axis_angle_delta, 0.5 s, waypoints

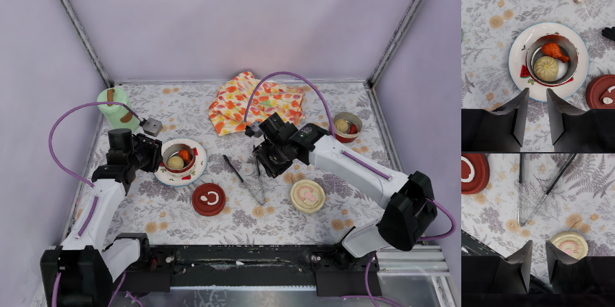R 235 -90 157, 31 29 -91, 68 -74 0, 22. L 293 270 148, 74 -29 -61, -39 -92 -3, 26. Camera -176 19 937, 52 2 -86, 0 -100 -2

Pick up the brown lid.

right position: 0.0 0.0 0.0; gripper: 2.2
left position: -9.5 -9.4 -6.1; rotation: 0.09 0.62 -0.78 14.2; gripper: 2.6
